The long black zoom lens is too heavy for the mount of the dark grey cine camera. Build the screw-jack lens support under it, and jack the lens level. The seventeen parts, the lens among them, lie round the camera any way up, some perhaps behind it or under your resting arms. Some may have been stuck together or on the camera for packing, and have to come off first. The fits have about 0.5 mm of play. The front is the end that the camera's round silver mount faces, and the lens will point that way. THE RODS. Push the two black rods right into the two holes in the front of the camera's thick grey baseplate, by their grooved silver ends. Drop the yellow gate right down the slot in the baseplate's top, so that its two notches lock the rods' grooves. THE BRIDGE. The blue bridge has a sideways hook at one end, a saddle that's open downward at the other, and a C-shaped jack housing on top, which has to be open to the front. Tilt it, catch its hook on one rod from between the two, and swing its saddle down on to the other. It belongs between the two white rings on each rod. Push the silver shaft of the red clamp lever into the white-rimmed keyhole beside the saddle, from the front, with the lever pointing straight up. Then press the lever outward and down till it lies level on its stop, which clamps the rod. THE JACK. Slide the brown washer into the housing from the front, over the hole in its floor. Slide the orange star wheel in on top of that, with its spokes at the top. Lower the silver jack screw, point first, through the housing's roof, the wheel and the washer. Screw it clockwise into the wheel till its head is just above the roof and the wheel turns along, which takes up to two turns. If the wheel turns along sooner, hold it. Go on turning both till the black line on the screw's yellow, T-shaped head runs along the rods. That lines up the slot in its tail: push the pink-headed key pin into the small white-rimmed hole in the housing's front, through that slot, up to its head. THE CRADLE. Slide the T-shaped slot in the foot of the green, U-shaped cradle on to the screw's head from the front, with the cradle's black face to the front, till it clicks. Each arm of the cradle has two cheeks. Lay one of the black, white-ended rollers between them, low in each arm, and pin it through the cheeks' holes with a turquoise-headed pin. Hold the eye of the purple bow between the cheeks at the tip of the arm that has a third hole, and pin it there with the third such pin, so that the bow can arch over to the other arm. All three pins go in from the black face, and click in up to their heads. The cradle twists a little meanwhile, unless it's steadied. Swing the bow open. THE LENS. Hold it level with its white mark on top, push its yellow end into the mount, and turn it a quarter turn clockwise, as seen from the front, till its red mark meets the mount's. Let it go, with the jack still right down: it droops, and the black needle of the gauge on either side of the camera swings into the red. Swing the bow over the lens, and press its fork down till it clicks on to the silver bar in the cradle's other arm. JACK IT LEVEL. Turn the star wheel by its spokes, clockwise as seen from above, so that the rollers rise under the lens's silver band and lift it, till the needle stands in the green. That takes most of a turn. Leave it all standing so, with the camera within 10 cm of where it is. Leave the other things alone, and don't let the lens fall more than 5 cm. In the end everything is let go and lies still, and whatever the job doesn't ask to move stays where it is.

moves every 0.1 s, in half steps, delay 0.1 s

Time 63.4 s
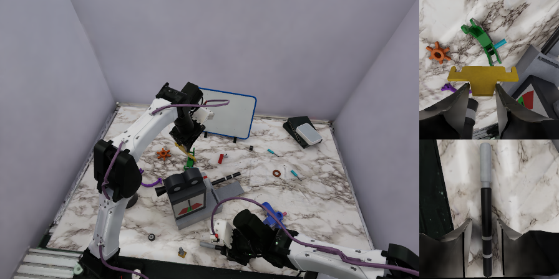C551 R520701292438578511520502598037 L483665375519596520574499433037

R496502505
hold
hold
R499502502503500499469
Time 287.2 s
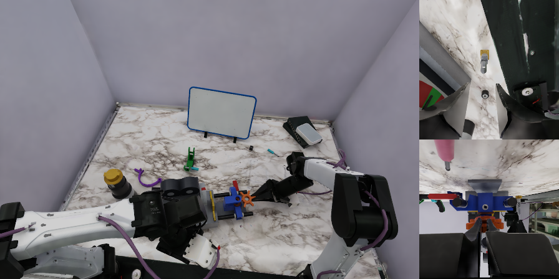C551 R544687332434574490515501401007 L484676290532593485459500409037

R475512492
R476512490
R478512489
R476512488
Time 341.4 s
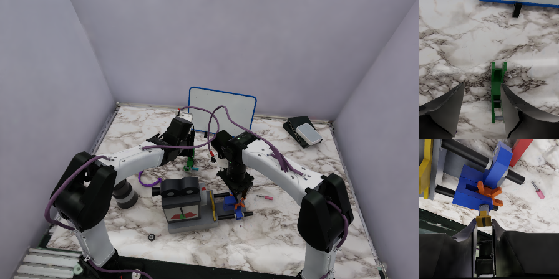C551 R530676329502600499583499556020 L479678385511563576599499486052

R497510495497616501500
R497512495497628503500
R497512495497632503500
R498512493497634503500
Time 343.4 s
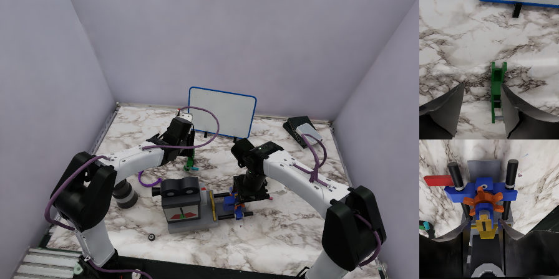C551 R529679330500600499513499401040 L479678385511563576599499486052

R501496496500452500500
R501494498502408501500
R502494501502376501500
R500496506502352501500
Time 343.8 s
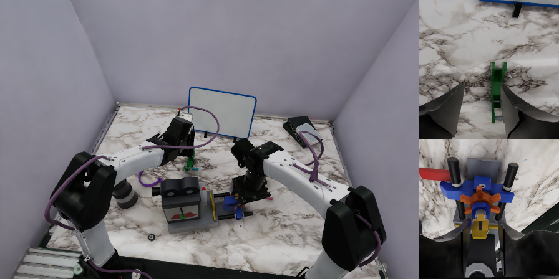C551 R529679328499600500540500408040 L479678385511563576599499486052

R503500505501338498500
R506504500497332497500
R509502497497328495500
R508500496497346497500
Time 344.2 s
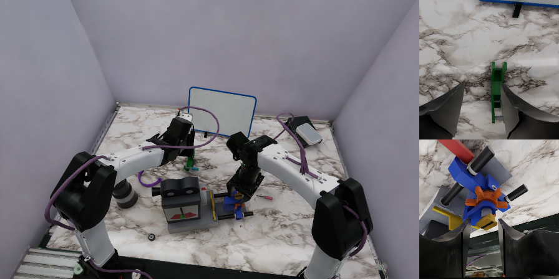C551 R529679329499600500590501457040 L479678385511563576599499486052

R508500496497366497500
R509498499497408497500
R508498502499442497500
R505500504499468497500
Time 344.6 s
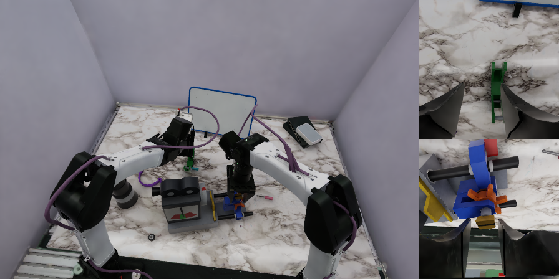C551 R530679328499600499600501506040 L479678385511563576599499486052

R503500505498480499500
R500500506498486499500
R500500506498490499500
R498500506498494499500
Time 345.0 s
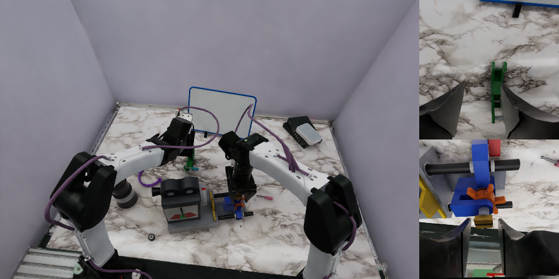C551 R530679328500600499599500513040 L479678385511563576599499486052

hold
hold
hold
hold
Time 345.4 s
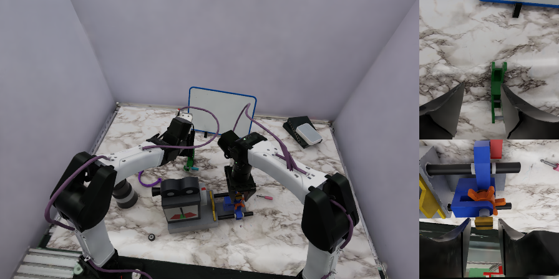C551 R530679328500600498599500515040 L479678385511563576599499486052

hold
R500500500500502500477
R500500500500502500477
R500500500500502500483
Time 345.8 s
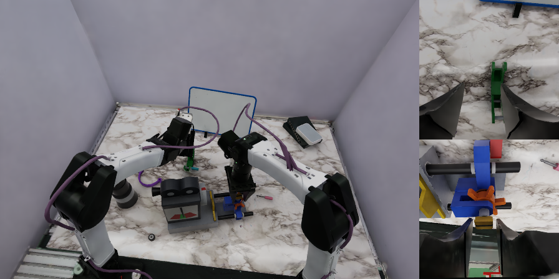C551 R530679328500600498599500515024 L479678385511563576599499486052

R500500500500502500494
R500500500500502500494
R500500500500500500494
R500500500500520500504
R500500500500540500500
R500502500500574500500
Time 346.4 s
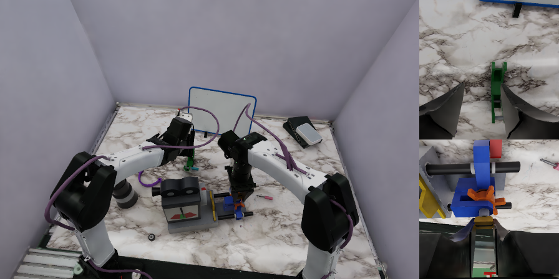C551 R530679328501600498599500510024 L479678385511563576599499486052

R498502499500598500500
R499504497500618500500
R499502496502628501500
R499502496502632501500
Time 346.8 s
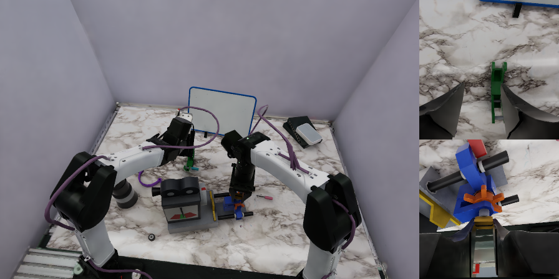C551 R529679329501600497593498464024 L479678385511563576599499486052

R499504496502634501500
R499504497502636501500
R501502498502636501500
R503502499502620501500
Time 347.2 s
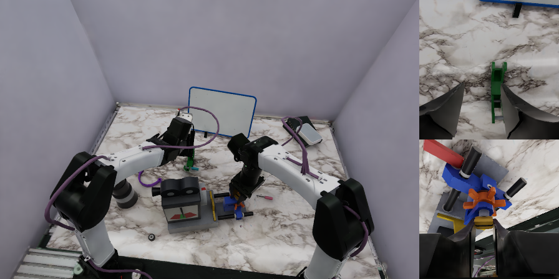C551 R529679329500600498556499417024 L479678385511563576599499486052

R504502499500604500500
R504502499500572500517
R505502497502544501517
R505500497502524501514
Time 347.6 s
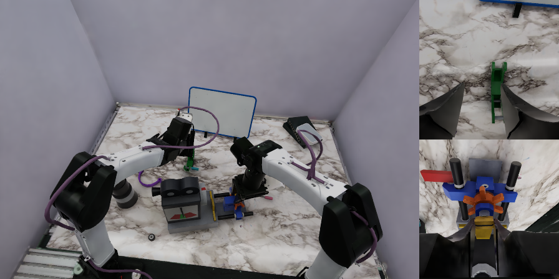C551 R529680330500600497519497402039 L479678385511563576599499486052

R504498495504512501500
R504496495504506501500
R504496495
R504496495
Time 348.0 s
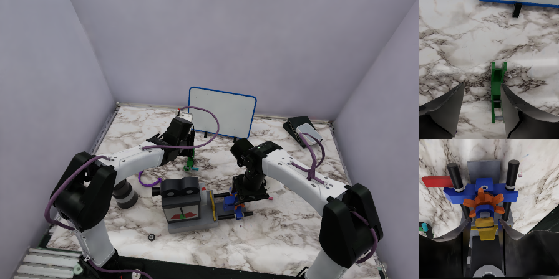C551 R529680330500600497514497401040 L479678385511563576599499486052

R501496496504476501500
R501498498502452501500
R500502500501408498500
R499502502501374498500
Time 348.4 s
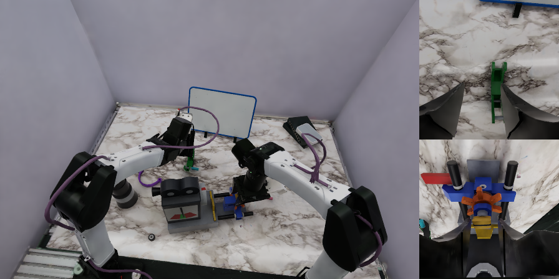C551 R529679328499600499527499404040 L479678385511563576599499486052

R500502506501350498500
R503508503499338497500
R509510497497332495500
R508508494497328495500
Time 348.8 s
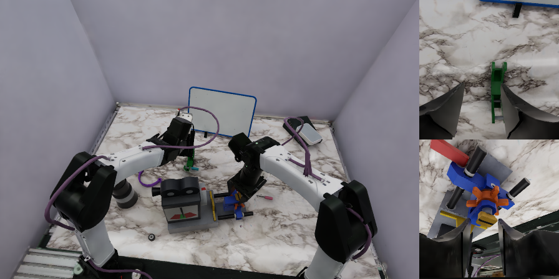C551 R529679329498600501581502441040 L479678385511563576599499486052

R508506494497346495500
R508506496497366495500
R509506499497408495473
R508506502495442494473
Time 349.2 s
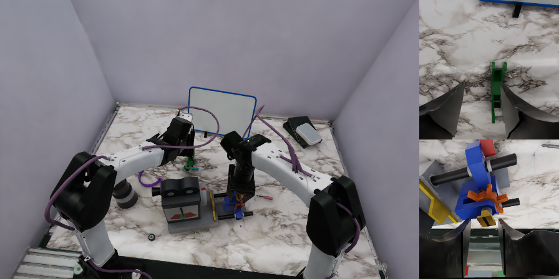C551 R529679328498600501600502501033 L479678385511563576599499486052

R507508504495468494481
R502508507497480497494
R501508509497486497494
R500508508497490497494
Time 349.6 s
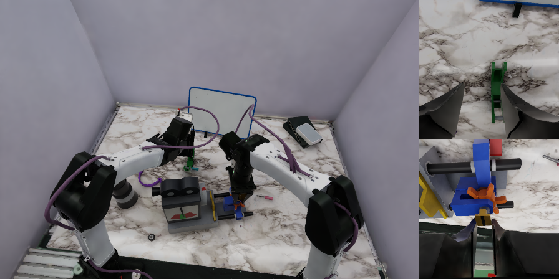C551 R530679327498600500599502512020 L479678385511563576599499486052

R500508506497512497504
R501508504499536497500
R501508504499572497500
R501508504499602497500
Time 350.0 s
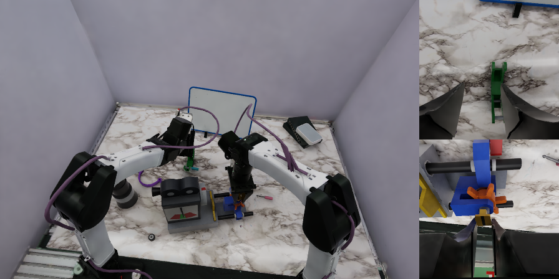C551 R530679327500600498600500506020 L479678385511563576599499486052

R499510502500622500500
R501510503500636500500
R501510503502640501500
R501510503500642500500
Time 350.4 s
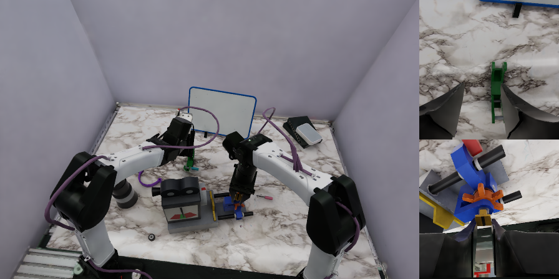C551 R529679328500600498589499454020 L479678385511563576599499486052

R504510501501642498500
R504510501500644500500
R504508501500628500500
R506508502498612499500
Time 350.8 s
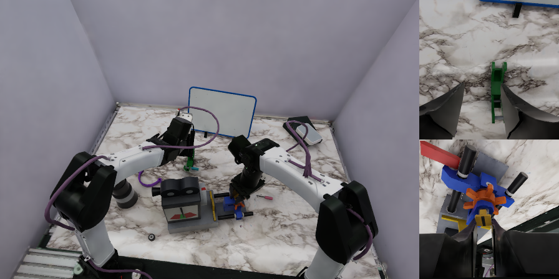C551 R528679329499600499546500411020 L479678385511563576599499486052

R508508500499578497521
R510508501499552497521
R511506499499530497517
R508502500501518498500
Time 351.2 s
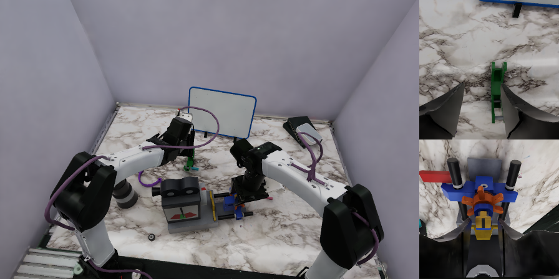C551 R528680329499600498519498402040 L479678385511563576599499486052

R509500499503514499500
R509500499503510499500
R508500496503508499500
R504496499502480501500
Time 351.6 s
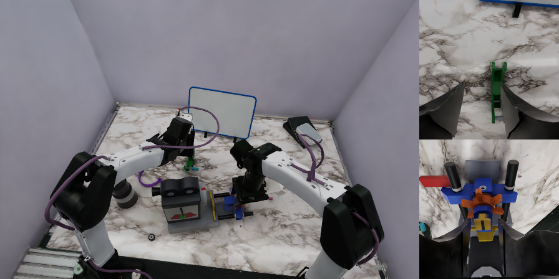C551 R529681329500600497514497401040 L479678385511563576599499486052

R503494503504454501500
R501494503504410501500
R499496504504374501500
R498496508502350501500
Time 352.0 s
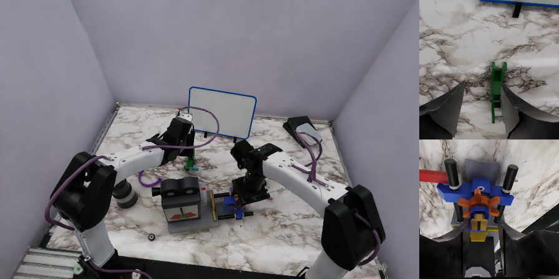C551 R529680328499600499540500409040 L479678385511563576599499486052

R500504506500338500500
R504508501499330497500
R508506496497328495500
R508502496497346495500
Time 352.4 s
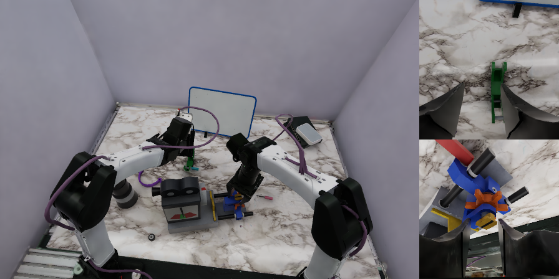C551 R529680329499600500590501457040 L479678385511563576599499486052

R504502495497364497500
R506502495497406497500
R504504499497440497500
R502504501497466497500
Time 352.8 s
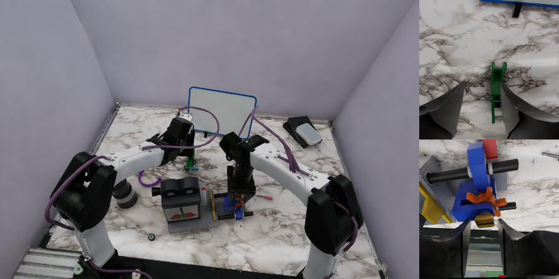C551 R530680328499600500600501506040 L479678385511563576599499486052

R499504504496478499500
R497504503496486499500
R495504503496488499500
R495504503496492499500
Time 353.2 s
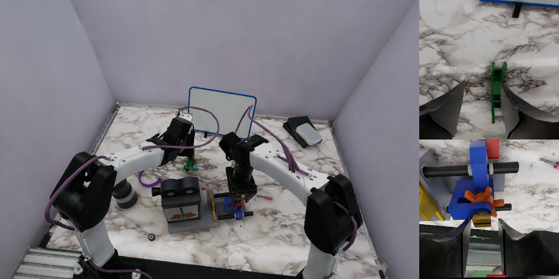C551 R530680328500600500599500513040 L479678385511563576599499486052

R496502501
hold
hold
hold
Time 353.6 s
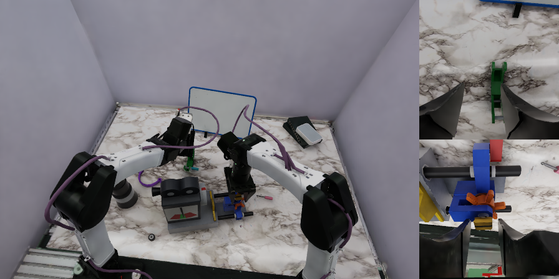C551 R530681329501600498599500515040 L479678385511563576599499486052

hold
hold
R498500499501502503477
R498500499501502503477
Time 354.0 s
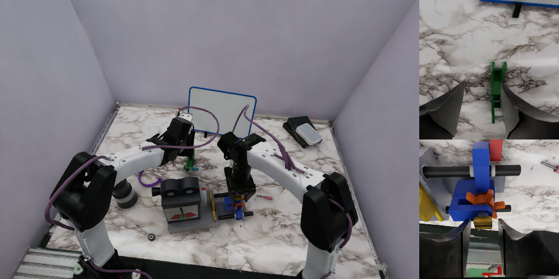C551 R530681328501600498599500516034 L479678385511563576599499486052

R498500499499502502483
R498500499500502500494
R498500499502502501494
R498500499500500500494
R498500499500520500504
R500500500500540500500
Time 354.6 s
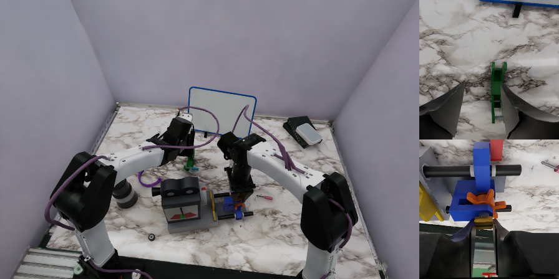C551 R530681328501600498599500515024 L479678385511563576599499486052

R498500499500574500500
R501502498500600500500
R501502496499618502500
R499500496501628503500
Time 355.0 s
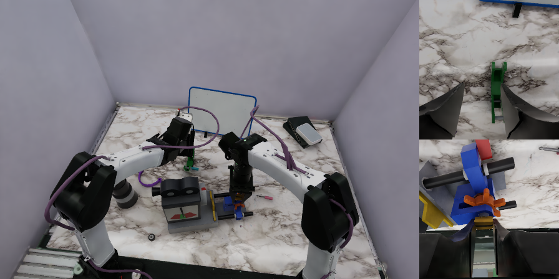C551 R530681328502600498598498479024 L479678385511563576599499486052

R501500496499634502500
R501500498499636502500
R500500500499638502500
R500500500499636502500
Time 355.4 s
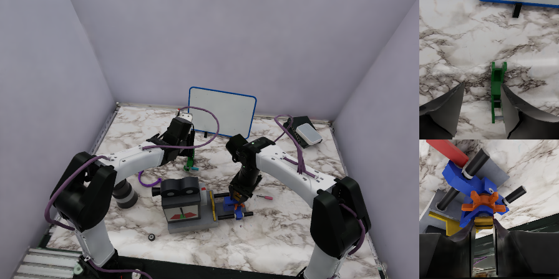C551 R529681329501600499568499427024 L479678385511563576599499486052

R503500499499620502500
R504498501499606502500
R504498499499572502517
R504498499499546502517
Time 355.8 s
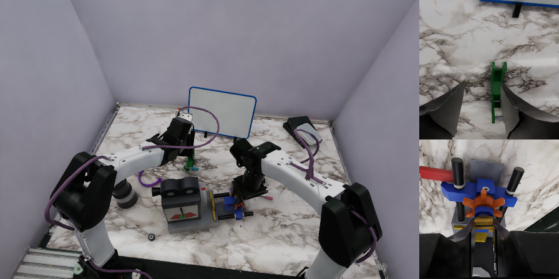C551 R529681329500600498524498403025 L479678385511563576599499486052

R505498497500524500514
R503498497502512501500
R504498495502506501500
R504498495
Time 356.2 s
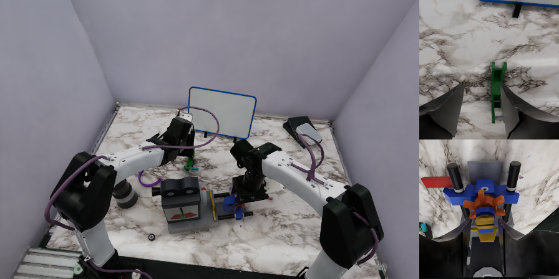C551 R529681330500600498514498401040 L479678385511563576599499486052

R504496495
R503496499502476501500
R501498498502452501500
R501502498500408500500
